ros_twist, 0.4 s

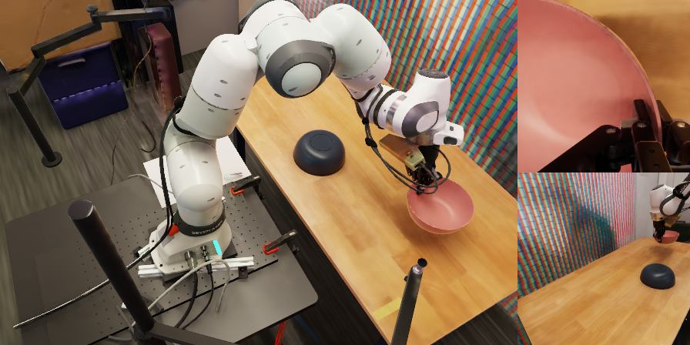R 583 -149 102, 0 -30 -95, -1 95 -30, 5. Camera -118 -618 1079, 25 56 -79, 91 -41 0

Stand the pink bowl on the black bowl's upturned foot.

twist: {linear: {x: -0.015, y: 0.031, z: 0.005}, angular: {x: 0.00, y: 0.00, z: 0.00}}
gripper: {position: 0.000}
